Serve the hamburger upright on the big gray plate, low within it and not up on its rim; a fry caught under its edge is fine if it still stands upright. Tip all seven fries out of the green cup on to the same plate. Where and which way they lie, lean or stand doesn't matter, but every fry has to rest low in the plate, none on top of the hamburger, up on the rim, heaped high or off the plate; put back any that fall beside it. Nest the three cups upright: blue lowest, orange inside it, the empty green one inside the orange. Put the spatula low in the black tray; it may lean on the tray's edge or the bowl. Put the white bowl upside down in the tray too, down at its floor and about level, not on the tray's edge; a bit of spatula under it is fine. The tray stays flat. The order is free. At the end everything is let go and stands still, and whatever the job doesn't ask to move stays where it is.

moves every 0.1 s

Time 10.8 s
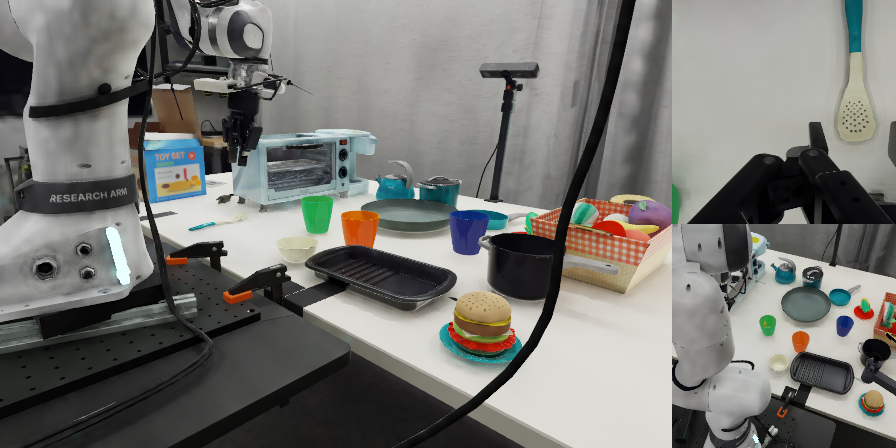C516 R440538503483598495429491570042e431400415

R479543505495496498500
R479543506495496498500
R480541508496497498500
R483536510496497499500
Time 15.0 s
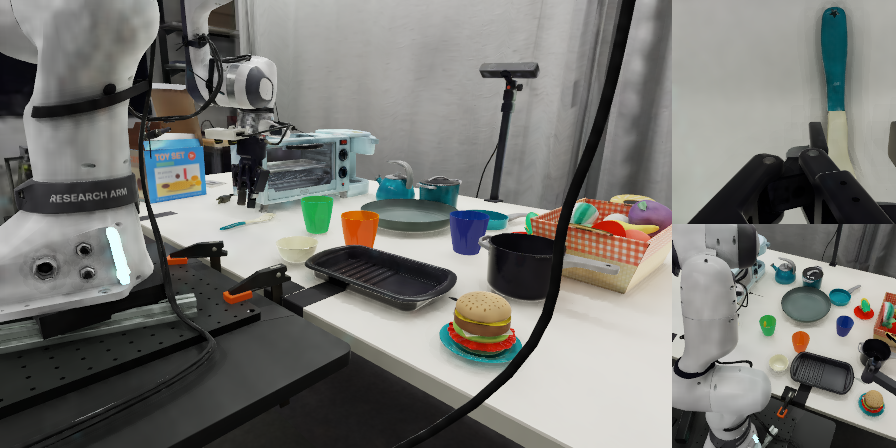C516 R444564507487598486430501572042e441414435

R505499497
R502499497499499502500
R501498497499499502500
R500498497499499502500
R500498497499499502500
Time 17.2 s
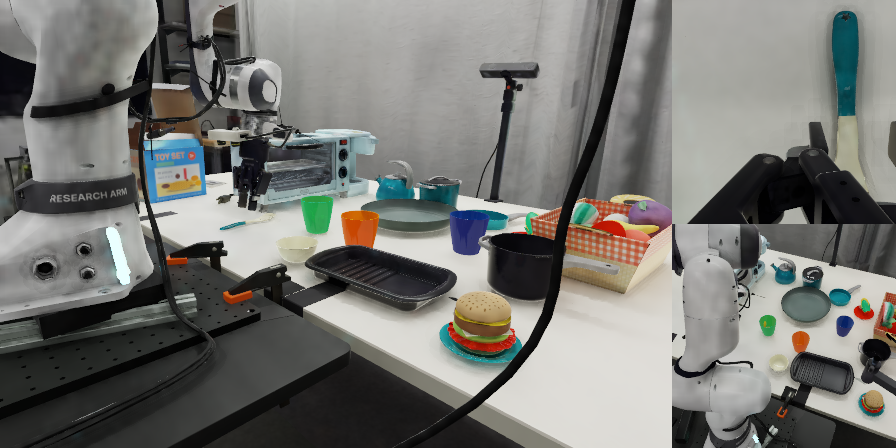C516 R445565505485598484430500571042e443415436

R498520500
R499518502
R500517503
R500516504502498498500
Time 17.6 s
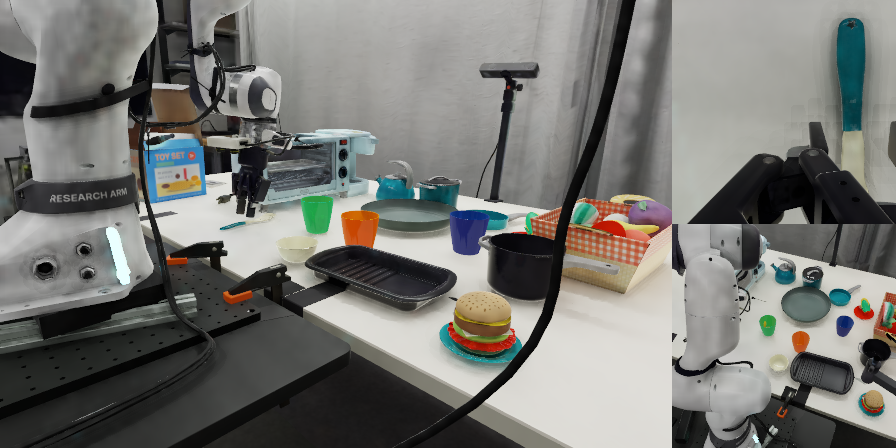C516 R444569504484597484429500571042e444417438

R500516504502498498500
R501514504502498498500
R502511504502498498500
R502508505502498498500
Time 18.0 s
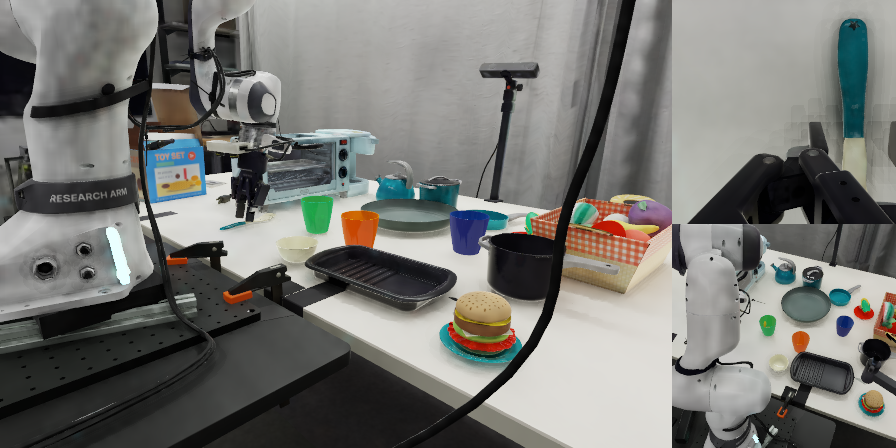C516 R443571504483597484429499570042e444418439

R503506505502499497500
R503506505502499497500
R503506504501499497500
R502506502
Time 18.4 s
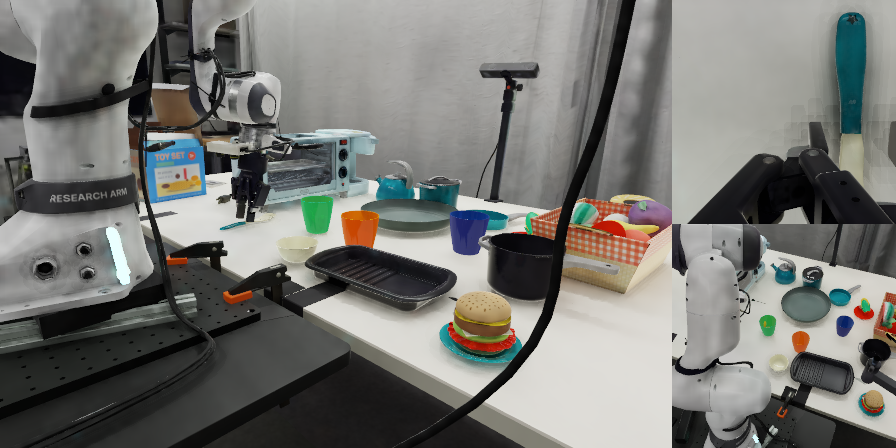C516 R443572505484597485428499569042e444418439

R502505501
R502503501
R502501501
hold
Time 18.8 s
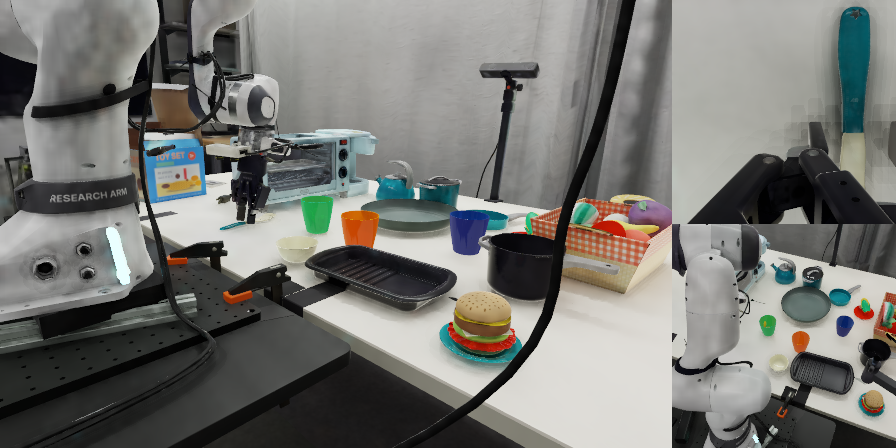C516 R444573505485598485427500569042e444419440

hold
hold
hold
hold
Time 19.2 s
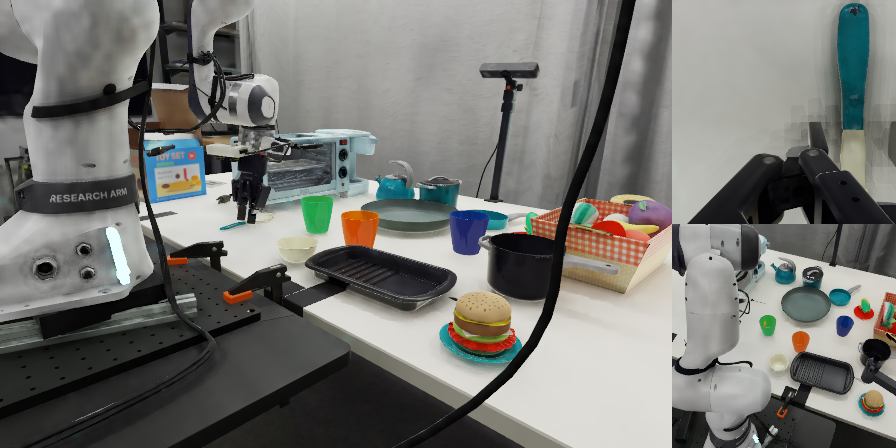C516 R444573505486598485428500569042e444419440

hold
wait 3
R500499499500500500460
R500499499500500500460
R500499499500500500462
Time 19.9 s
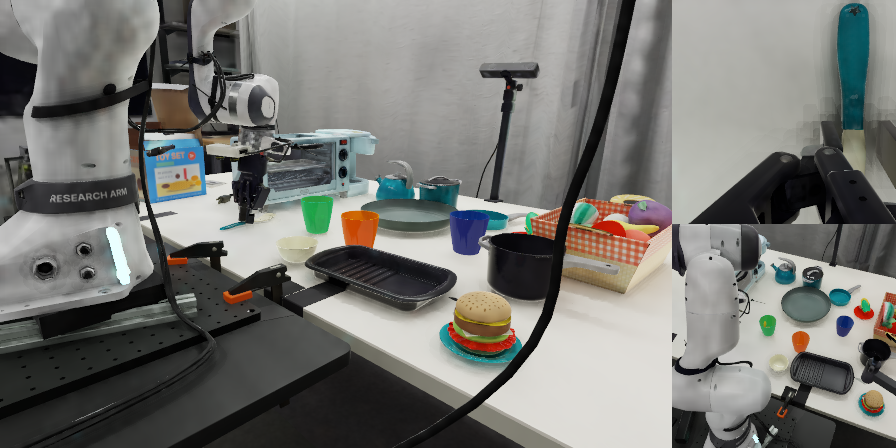C516 R444573505486598485428500569023e444419440

R500499499500500500472
R500499499500500500482
R500499499500500500488
R500485498500500500488
R501471498500500500488
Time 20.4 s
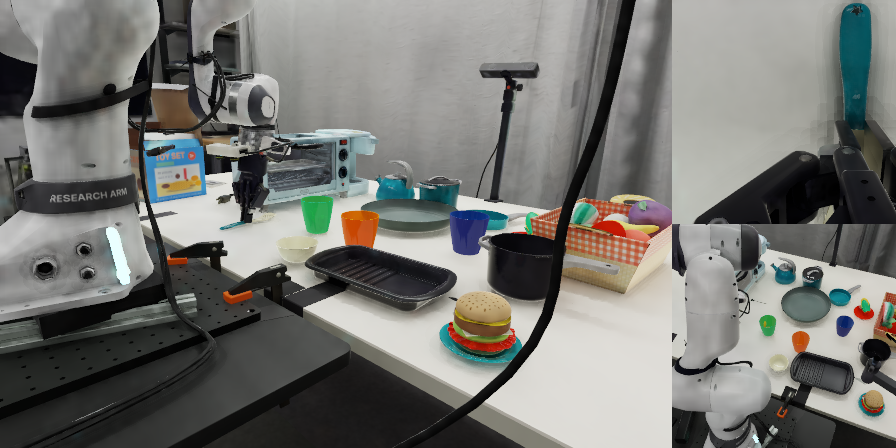C516 R444572505486598485428500569012e444418439

R505461491500503500490
R508454484500505501490
R511452475500508501490
R512454469500509502490
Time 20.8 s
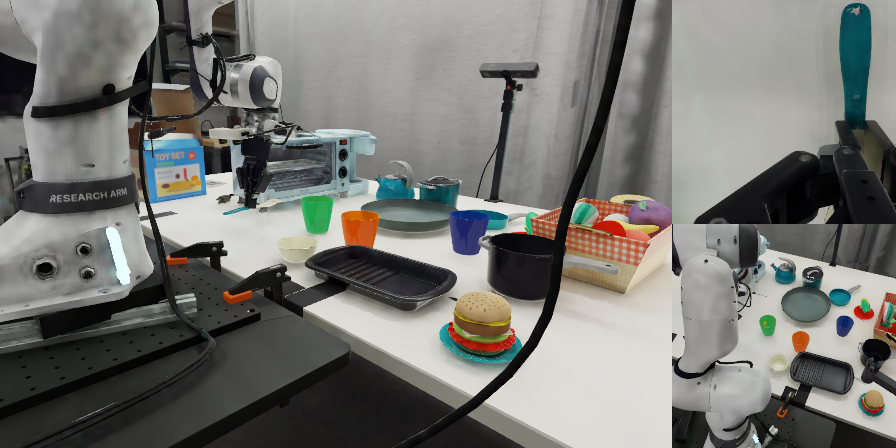C516 R448562504487598485431502572012e442412433

R514458465500511502490
R514462462500512503490
R515466460501512503490
R516469459501513502490
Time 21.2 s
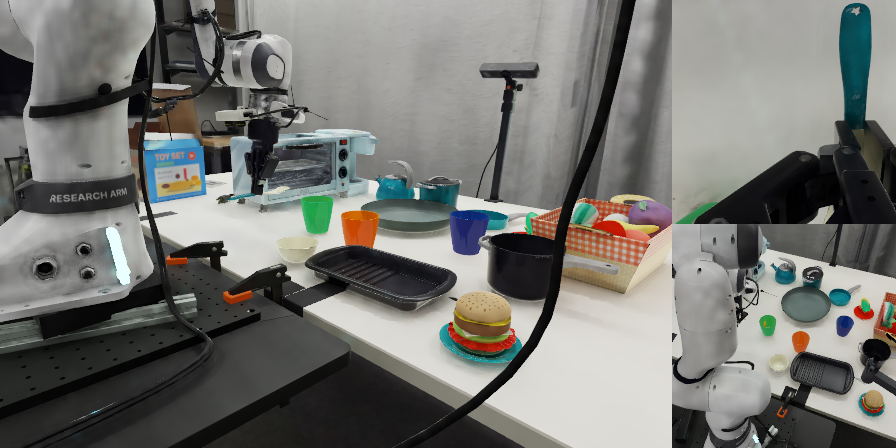C516 R454552495485598487440502580012e439405423

R518472458501513502490
R519474457501513502490
R520477457501513502490
R520480456501513502490
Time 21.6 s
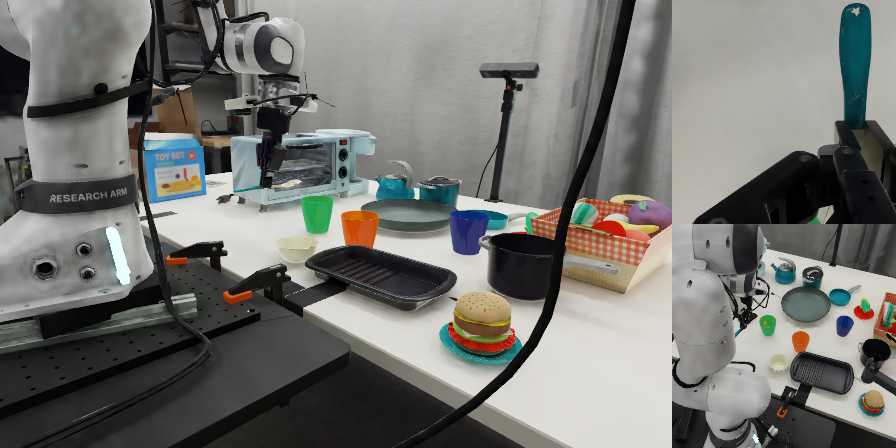C516 R461546485484598489452502588012e437400414

R520483456501514502490
R520486456502514503490
R520489457502514503490
R520491457502514502490
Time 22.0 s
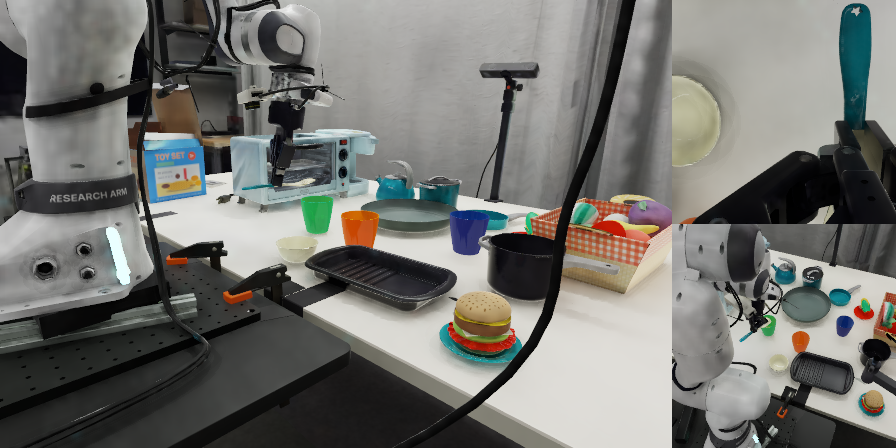C516 R469543473482598491466502594012e435398406

R521492458502514502490
R521493458502514502490
R521494459503514502490
R521495460503514502490
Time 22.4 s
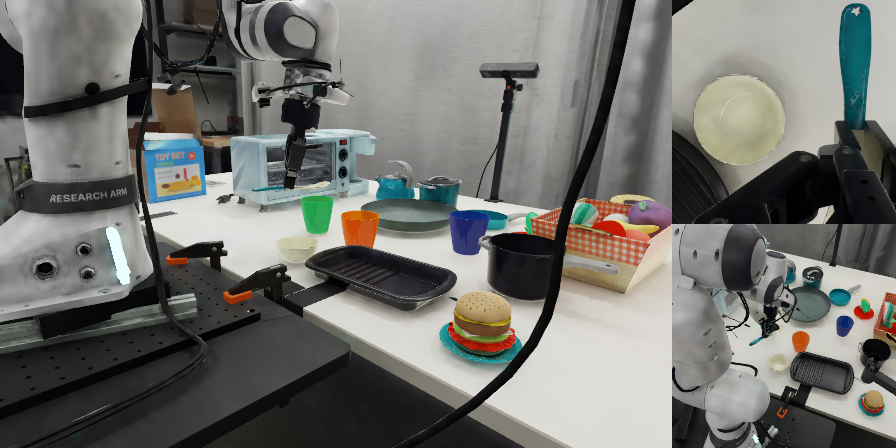C516 R477542462481598493480503598012e434396401

R521496460503514501490
R522497461503514501490
R522497461503514501490
R523497462503514501490
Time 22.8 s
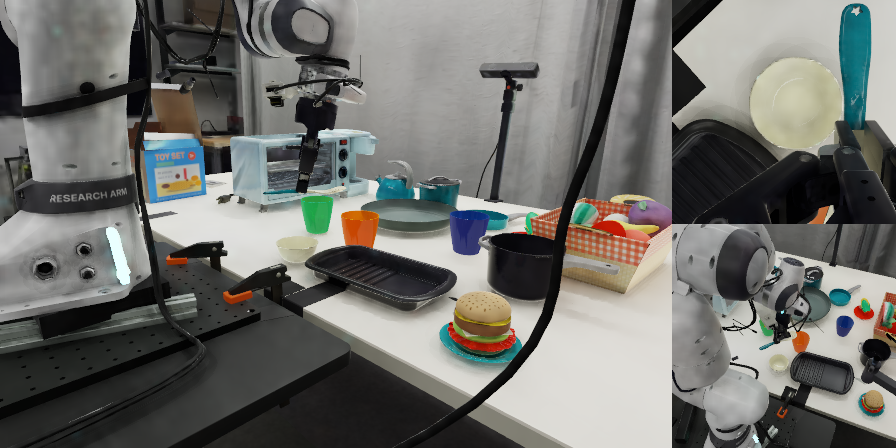C516 R485542450480598496495503600012e434396397

R523498462503514500490
R523498462503514500490
R523500462503514500490
R524501462503514500490
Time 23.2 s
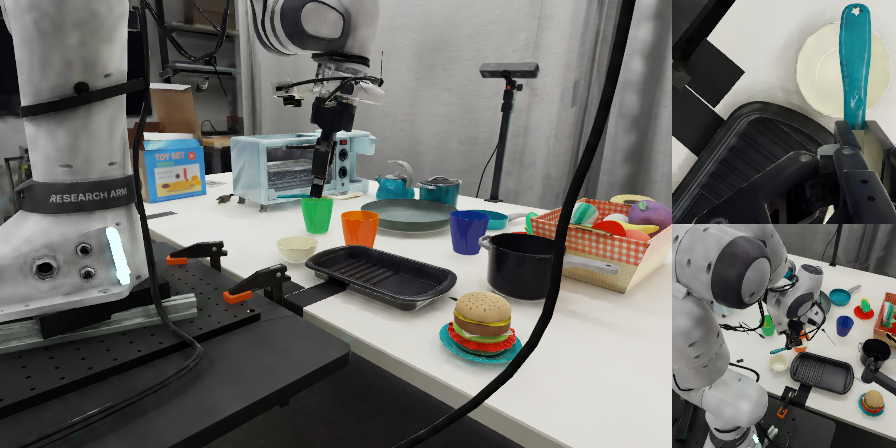C516 R493542439479598499510503599012e434395394

R525503463503514499490
R525505463503514499490
R517505475503510499490
R516508477503509499490
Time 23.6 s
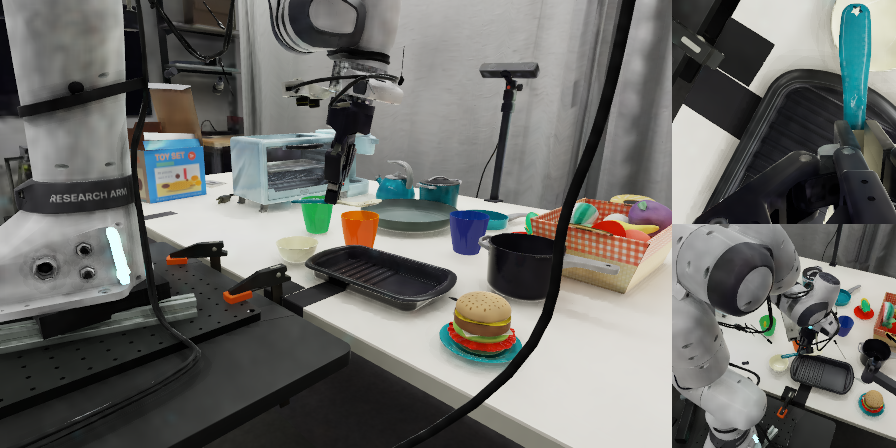C516 R500542429480598502524503597012e436395392

R515511480503507500490
R515512480503507500490
R512511485503505500490
R512511487502505500490
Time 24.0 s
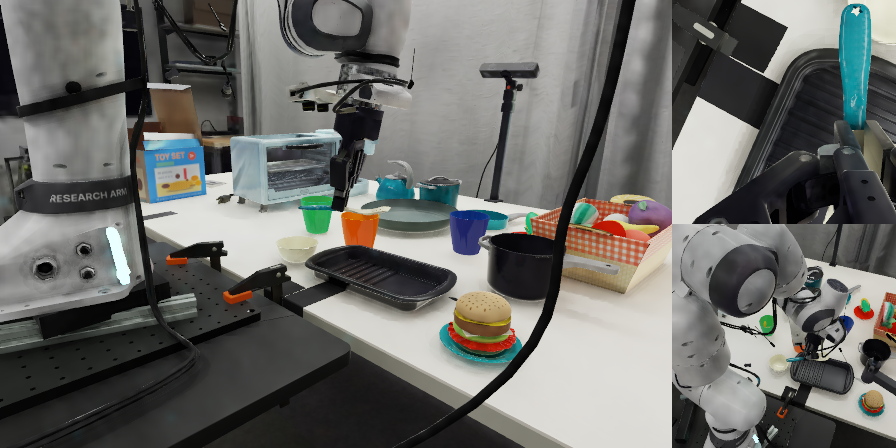C516 R503544423480598504530502595012e438396392

R511511490502504500490
R512510491502504500490
R512510492503503500490
R512509492503503499490
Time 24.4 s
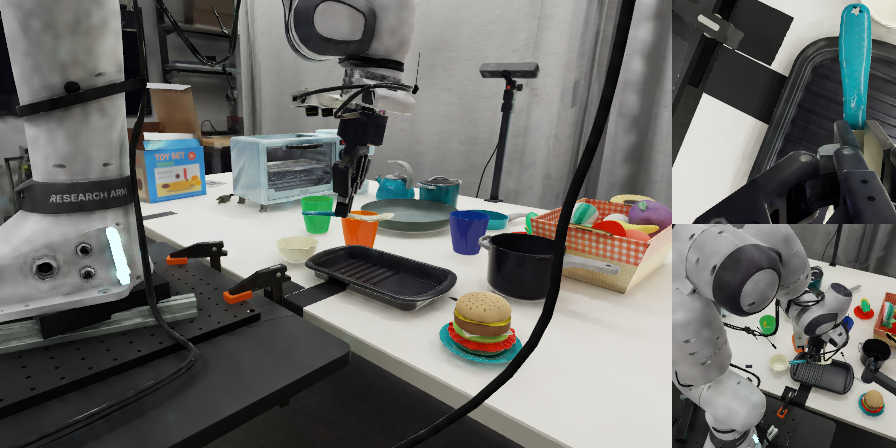C516 R504546420480598505534502594012e440396393

R512509492503503499490
R512508492502503500490
R511508493502502500490
R510507495
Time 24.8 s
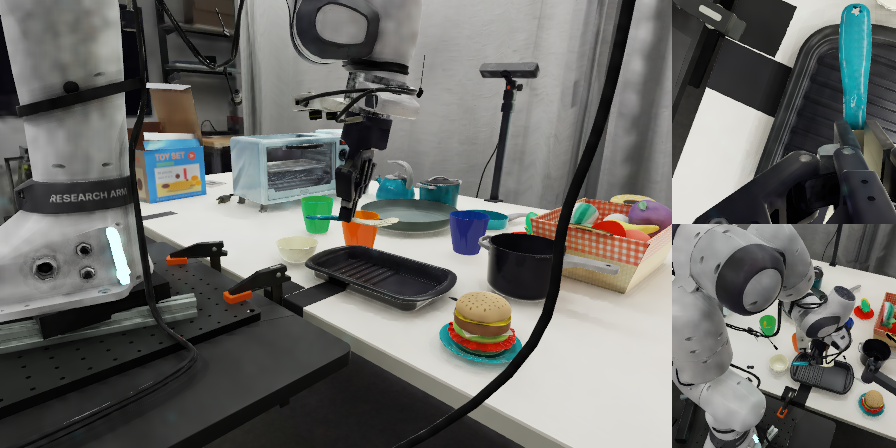C516 R506547418480598505537503593012e441397393

R508506497
R507505499
R507504499503500499490
R506504499503500499490
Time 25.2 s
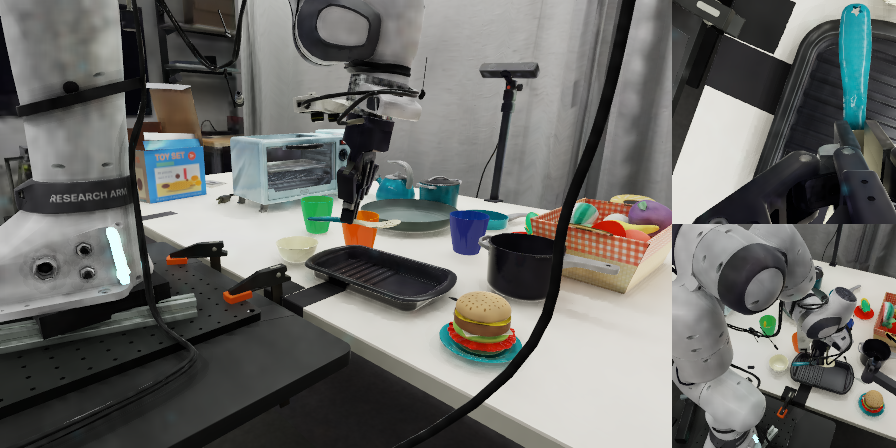C516 R507548418481598506538502593012e442397393

R505503499
R503502499
R502501501
R501500502
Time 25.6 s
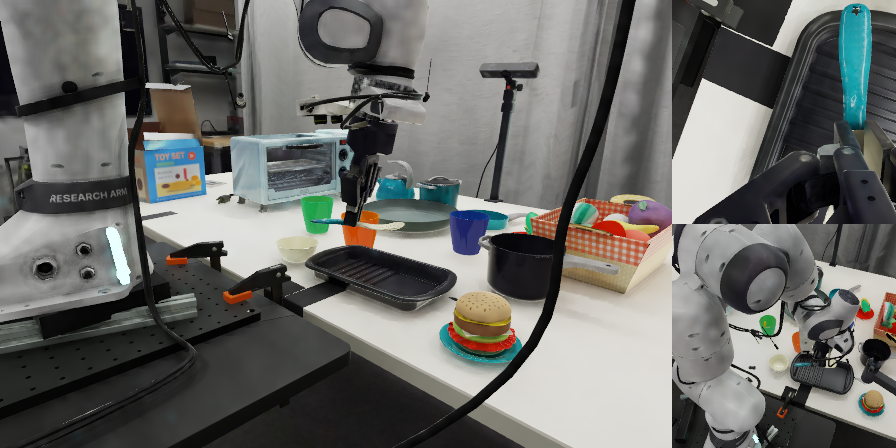C516 R508548417481598508538500593012e443397394

R500500502
R499500502
hold
hold
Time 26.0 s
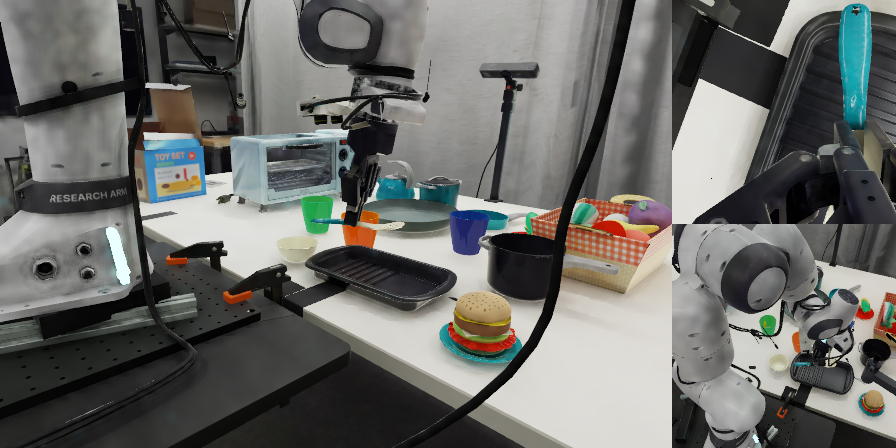C516 R508548418481598508537500593012e443397394

hold
hold
R506508491500504500490
R512516482500507500490
R516527477500509501490
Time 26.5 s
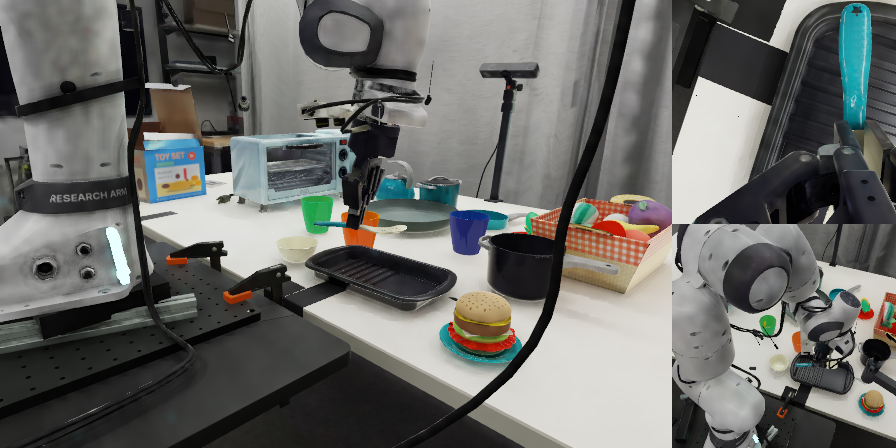C516 R509550416482598509541499591012e446398395

R517535475499508501490
R517538478499507501490
R515537482499505501490
R513532486499504501490
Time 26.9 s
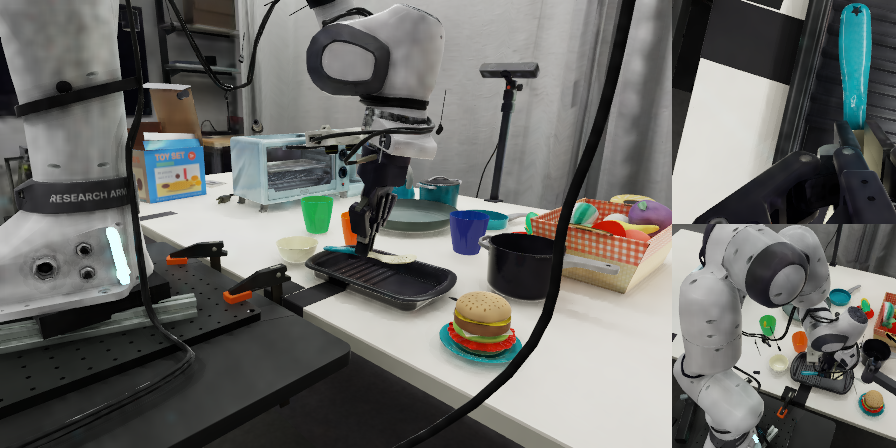C516 R513560410482598510548500587012e455402398

R510522491
R507518496
R505514499
R504513501
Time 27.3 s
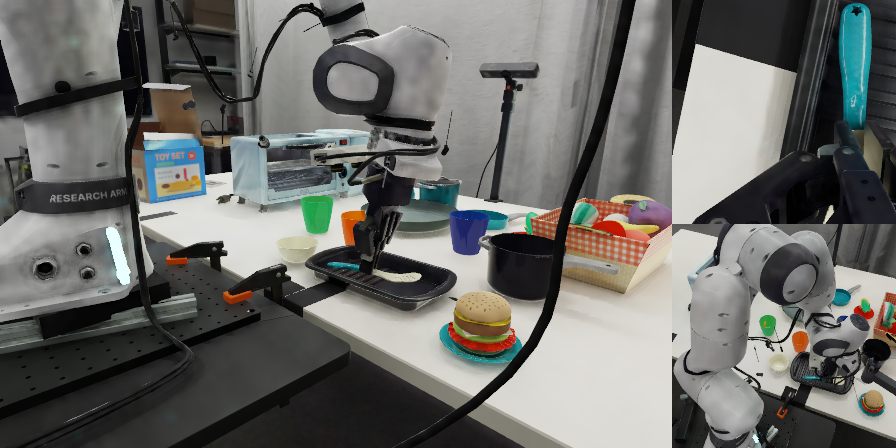C516 R514566408481598510550501587012e461406400

R503512501
R503511500
R503511500
R503511500
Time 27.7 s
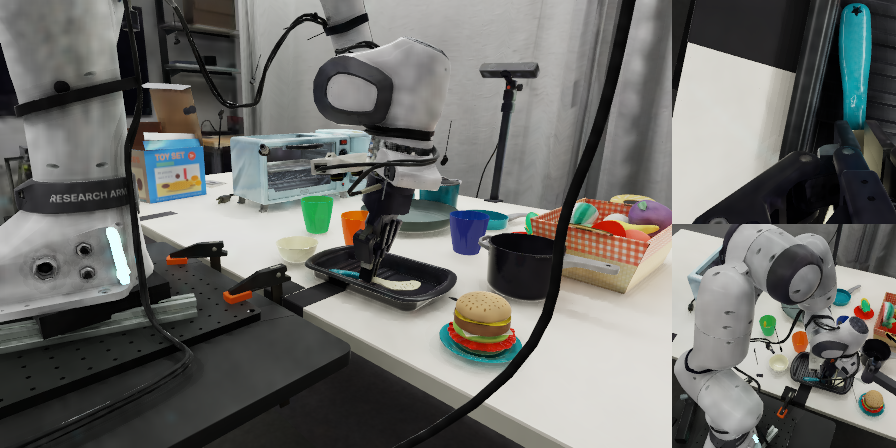C516 R514569408481598510550501587012e464408401

R503510500
R503507500
R503503500
R503501500
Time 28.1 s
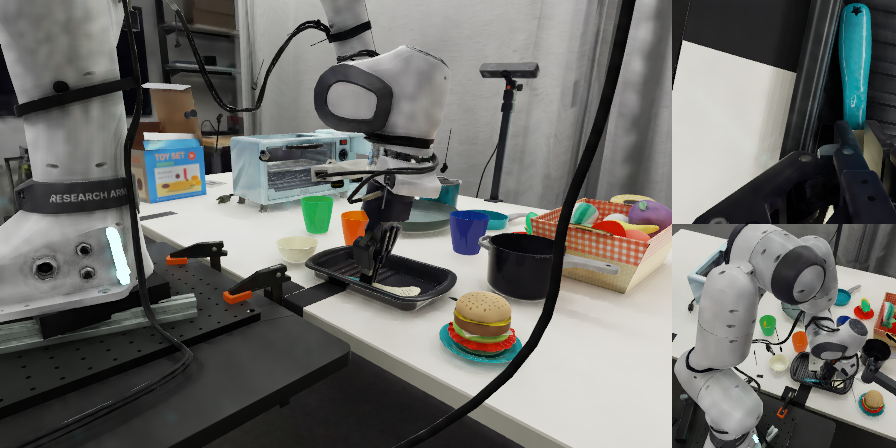C516 R514571408481598510550501587012e466409402

R503499500
R502499500
hold
hold
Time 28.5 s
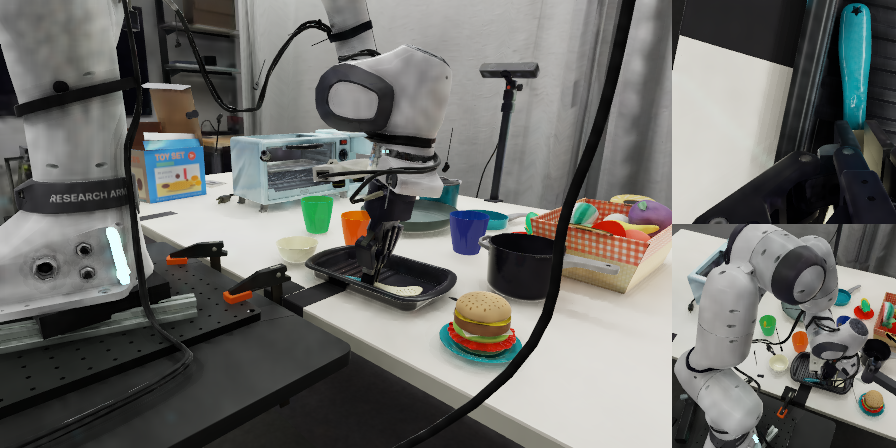C516 R515571408482598510550500587012e466409402

hold
R500500500500500500514
R500500500500500500510
R500484500500500500510
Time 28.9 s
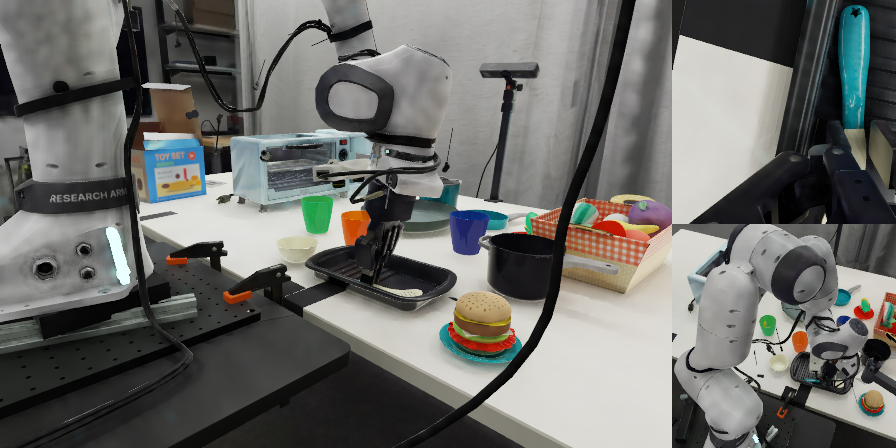C516 R515571408482598510550500587021e465409402

R500467500
R499451500
R496439499
R492433500
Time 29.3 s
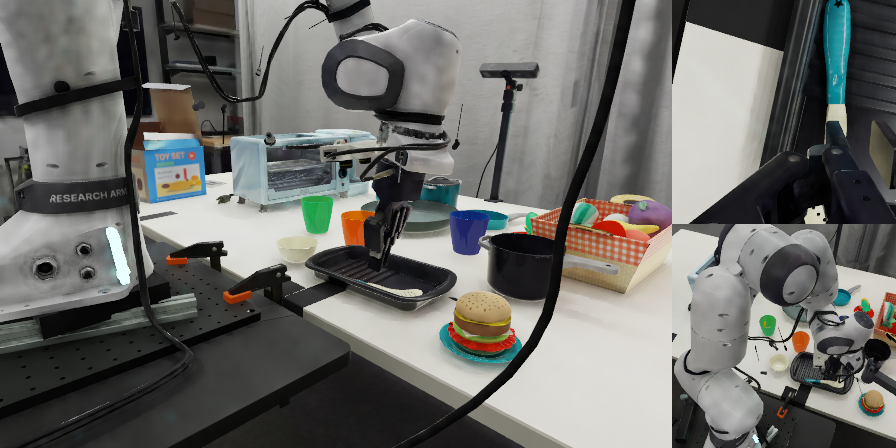C516 R518562408483598511549499587022e459405399

R488432501
R484450500
R483468500
R483485498498502502500
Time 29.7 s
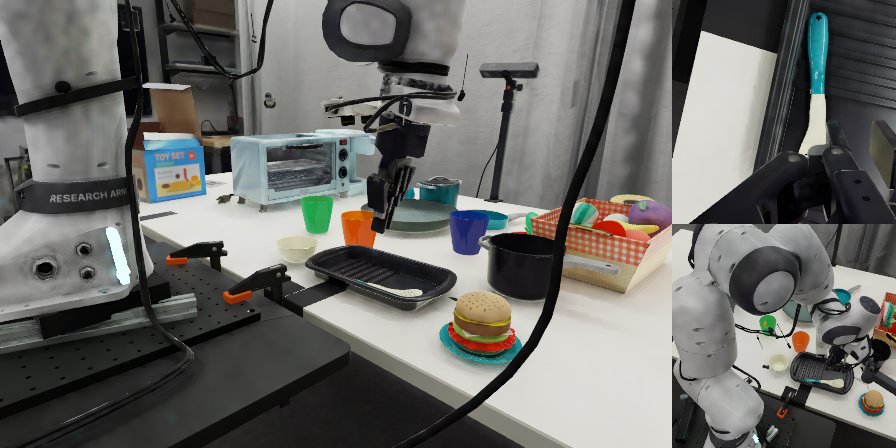C516 R519548409484598512549497587022e448399393

R484494497497501502500
R486498497497501502500
R488497498497501502500
R490496499
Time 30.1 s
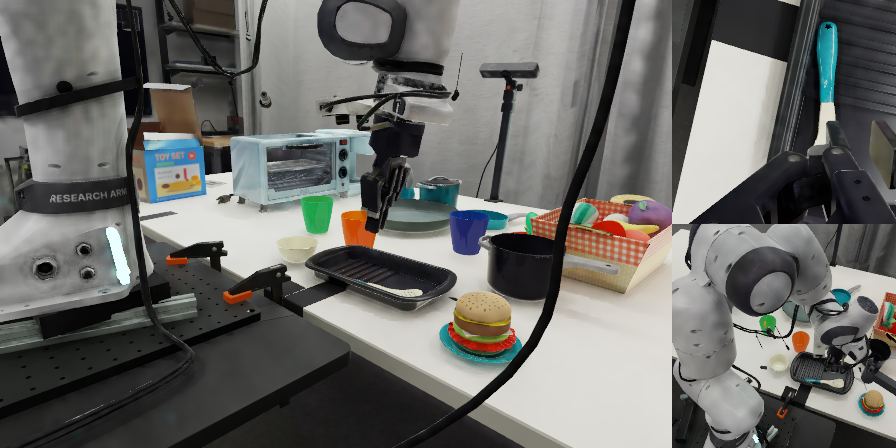C516 R516548408482598510549500587022e447398393

R493495500
R496496500
R499497499
hold
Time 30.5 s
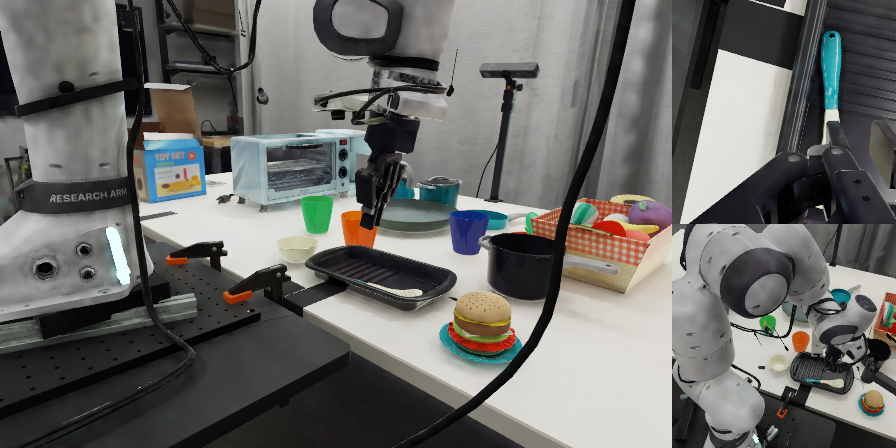C516 R515547408482598510550500587022e445398392

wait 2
R501502500
R501502500
R501502500
R501502500
R501502500
R501502500
R501502500
R508503492499508500540
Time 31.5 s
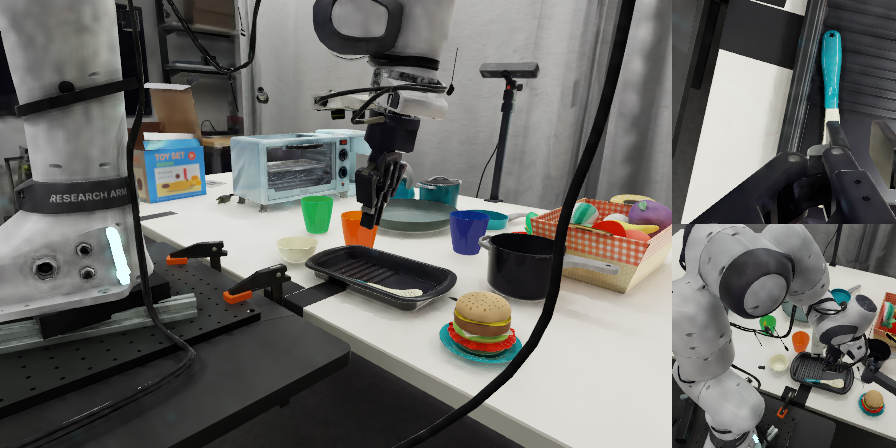C516 R515546408482598510550500586023e445398392

R514504484498515499540
R521505477497522499540
R527506472496525498540
R530506471496527497540
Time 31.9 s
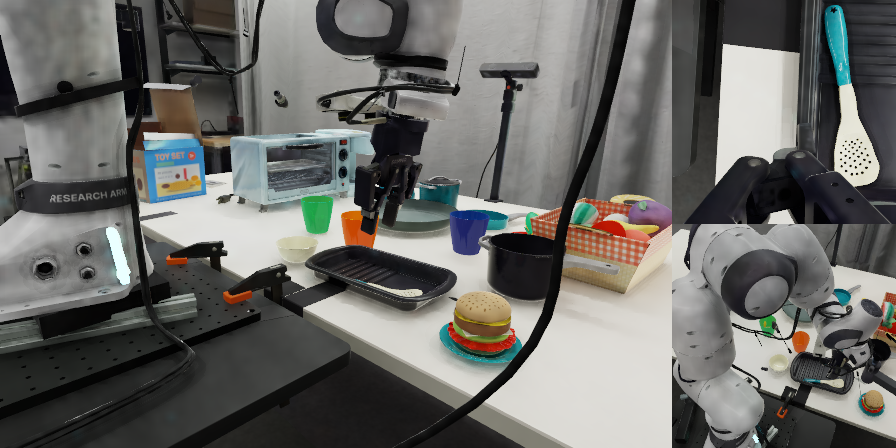C516 R518547402484598510566503575058e447398391

R531507472496527497535
R531507473496527497526
R531507474496528497516
R531508474496528497507
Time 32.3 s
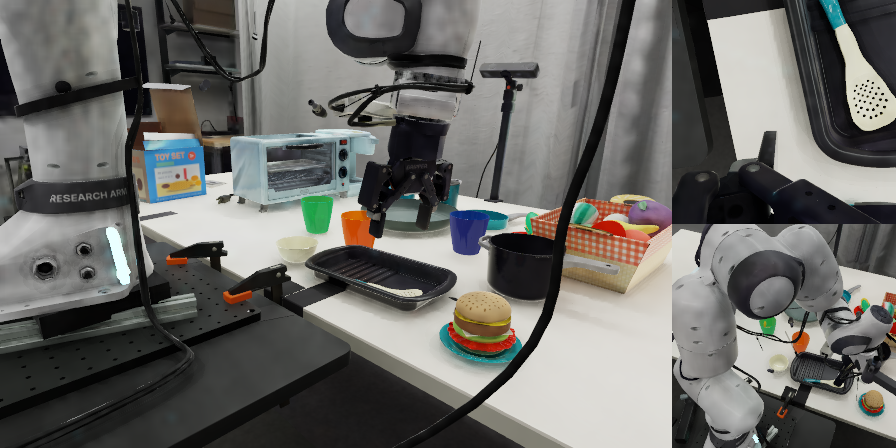C516 R525548394488599509583505556089e450399391

R531508473496528497500
R531508473497528497500
R531508472497528497500
R531507472497528497500
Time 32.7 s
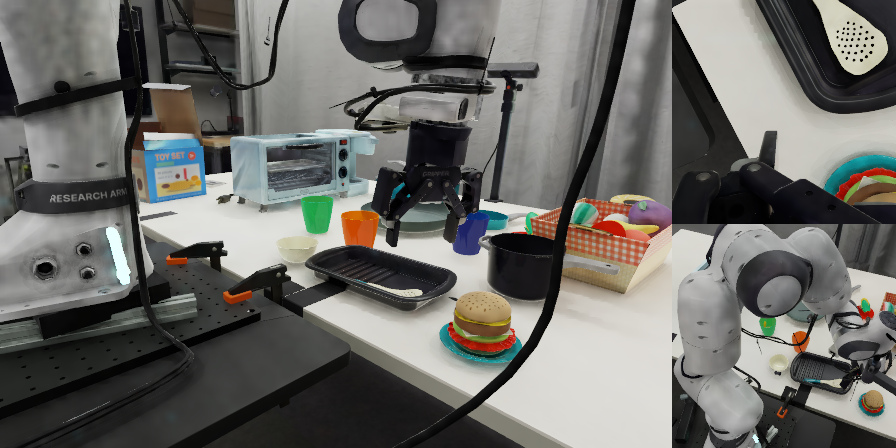C516 R531550386492599507595505532088e454401392

R531507472496528497500
R531507472496528497500
R531508472496528497500
R525507480497520497500
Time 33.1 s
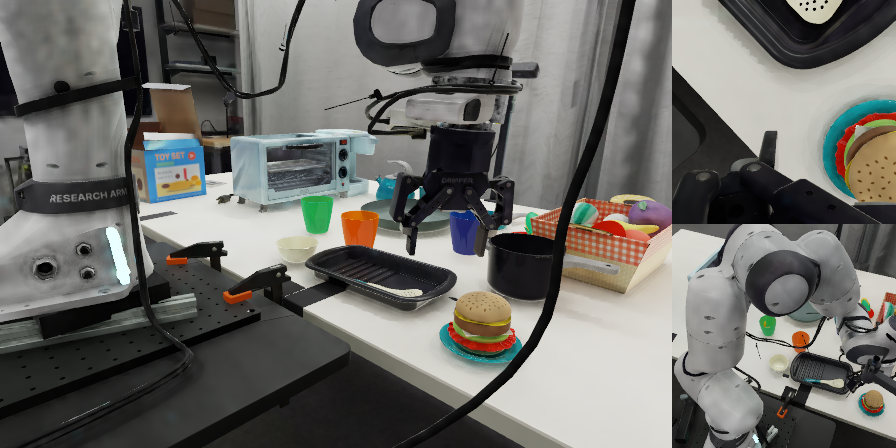C516 R537551378495600504600505506088e459403393

R524507481498519497500
R522506483498518497500
R522505483498518497500
R518504486498513497500
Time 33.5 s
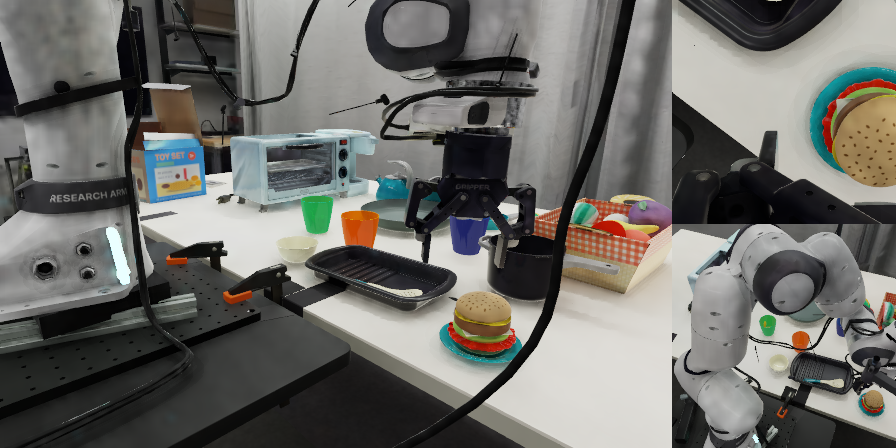C516 R541552373497600502599504490088e462405394

R517504488499512497500
R516504490499511497500
R516504490499511498500
R515503490499510498500
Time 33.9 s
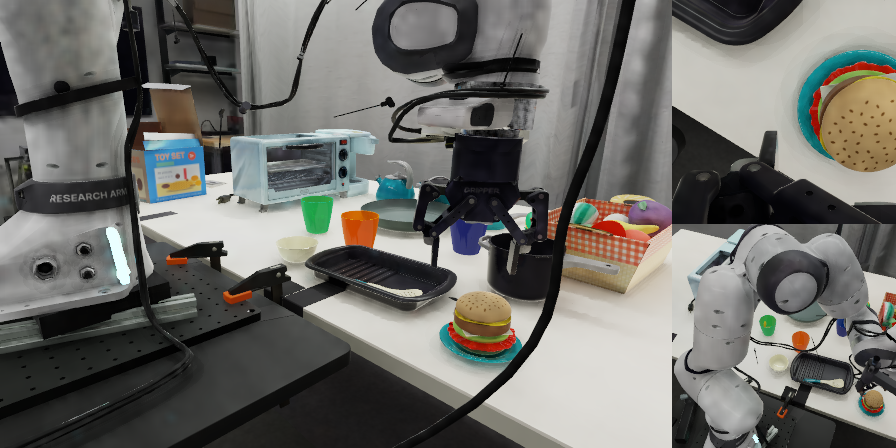C516 R544553371497600501598503481088e464407394

R515503490499510498500
R514503491499510498500
R513503493500508498500
R511503495500506498500
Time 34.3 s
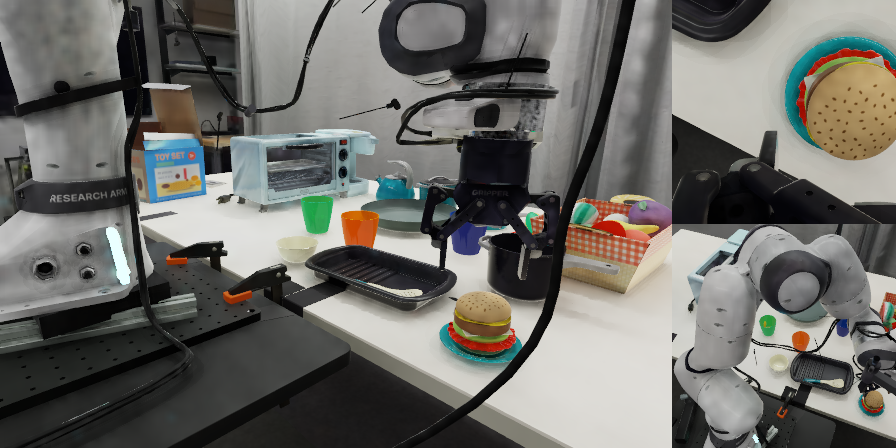C516 R546553368498600499597502474088e465408395

R510502497500504498500
R508502498500503498500
R508501499501503498500
R508501499501503498500
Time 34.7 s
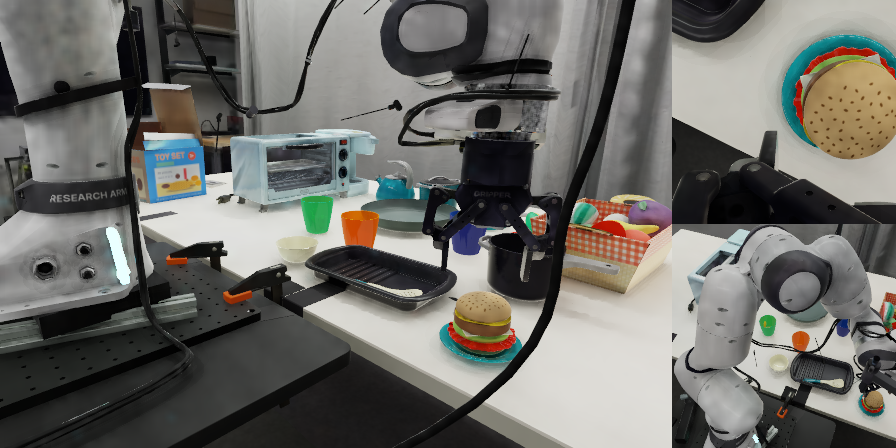C516 R546553368498600499596502473088e466408395

R508501499501503498500
R506501499
R504502499
R502501499
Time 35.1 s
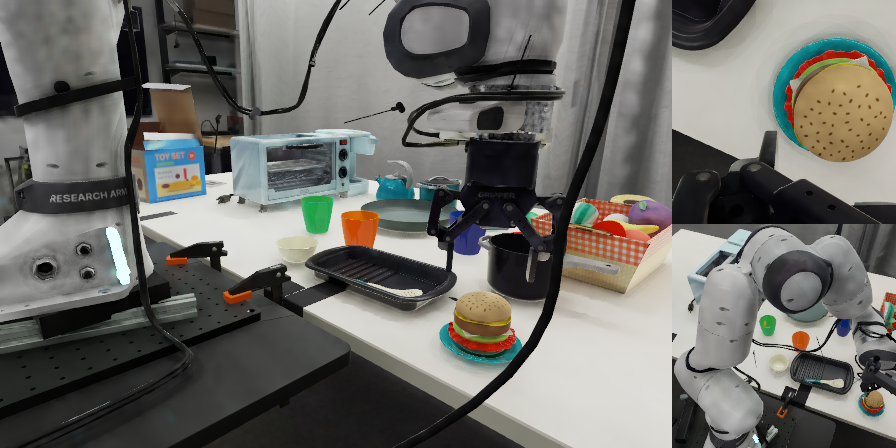C516 R548553368499600500595501470088e467409395

hold
hold
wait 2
R499512501
R499521501
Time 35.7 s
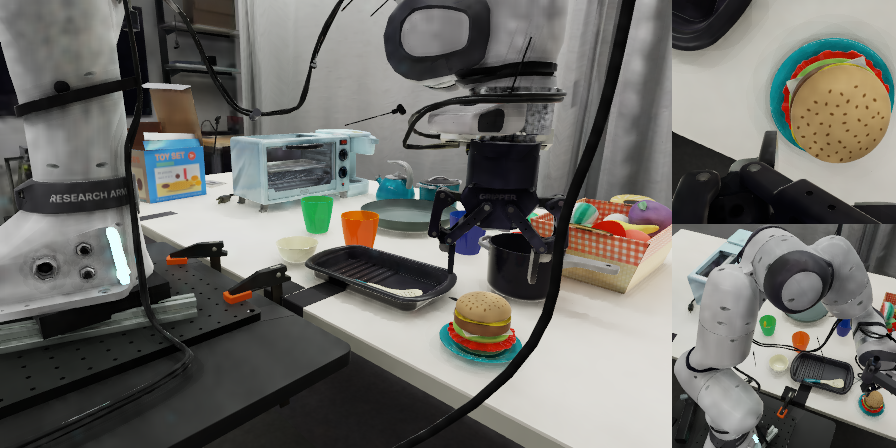C516 R548554368500600500595500470088e468409396

R499528501
R499525501
R500523501
R501519500
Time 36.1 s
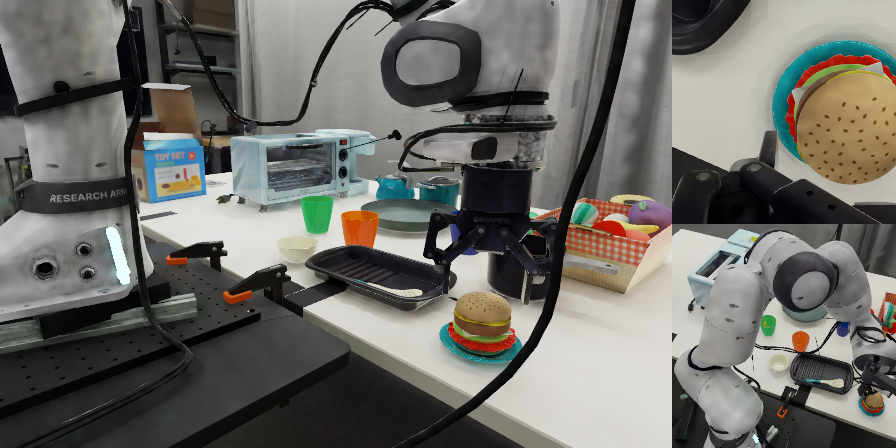C516 R547561368500600499596500471088e472413398

R502516501
R502514501
R502513501
R502512501
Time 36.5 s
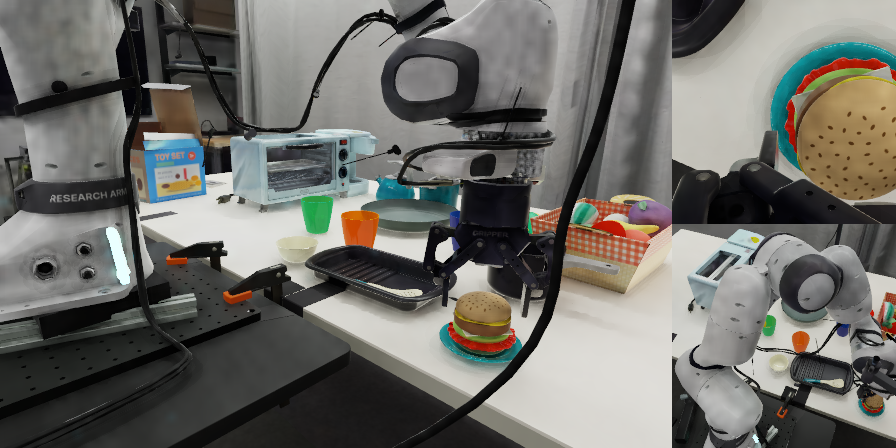C516 R547565368499600499596500471088e474415398

R502512502
R501512502
R501509502
R501507502
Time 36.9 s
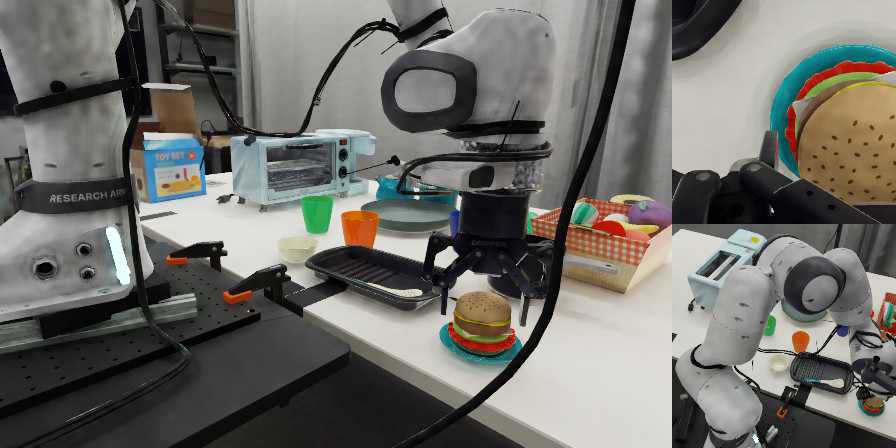C516 R547568368499600499596500471088e476417398

R502504502
R502502502
R502501502
R502501502
